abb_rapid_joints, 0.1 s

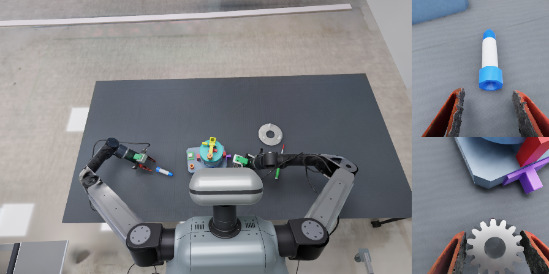R joints 16 132 -46 -37 -61 19, 336 -116 83, 17 46 -87, 94 -33 0, 42. L joints -11 131 -123 -50 83 123, 373 347 37, -32 -77 -55, -92 39 -1, 42. Camera 23 44 1189, 40 1 -92, -3 -100 -2
T_ROB_R: MoveAbsJ [15.5,132.5,-45.5,-37.2,-61.0,19.3], vmax, fine, tool0;
T_ROB_R: g_MoveTo 41.8;
T_ROB_L: MoveAbsJ [-11.4,130.9,-122.9,-50.3,82.7,123.0], vmax, fine, tool0;
T_ROB_L: g_MoveTo 41.6;

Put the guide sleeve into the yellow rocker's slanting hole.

T_ROB_R: MoveAbsJ [14.4,134.6,-44.7,-38.3,-61.9,19.3], vmax, fine, tool0;
T_ROB_R: g_MoveTo 0.0;
T_ROB_L: g_MoveTo 42.5;
